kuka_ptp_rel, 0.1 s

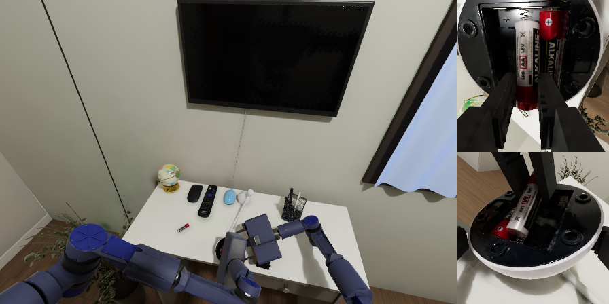R joints -70 91 88 -51 69 88 -137, 462 -41 43, -12 93 -35, 85 27 44, 79. L joints 23 107 30 -74 -33 88 -11, 440 -1 60, 68 20 -70, -73 24 -64, 13. Base. Camera 40 -3 783, 80 -2 -60, -2 -100 1

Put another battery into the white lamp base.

R: GRIP(66.5)
L: PTP_REL {A1 0.07, A2 -0.07, A3 0.02, A4 0.20, A5 0.11, A6 -0.54, A7 0.04}
L: GRIP(0.0)
